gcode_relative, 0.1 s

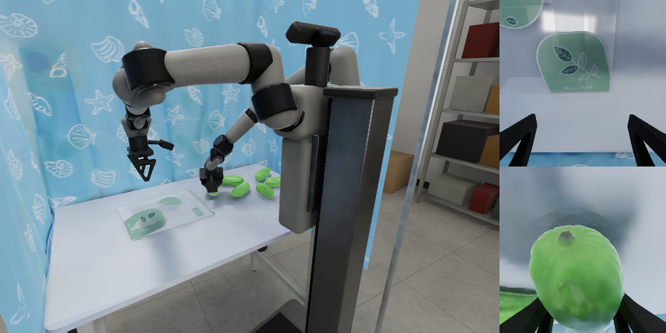R 492 27 35, 34 -22 -91, 52 86 -1, 46. L 410 343 201, -1 -1 -100, -99 12 1, 79. Camera -454 592 530, 72 -60 -34, -64 -77 0

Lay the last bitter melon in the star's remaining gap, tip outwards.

T1 G91 G1 X0.1 Y0.2 Z18.8 A0.0 B0.0 C0.0 S0.5
T2 G91 G1 X0.0 Y0.0 Z0.0 A0.0 B0.0 C0.0 S79.5
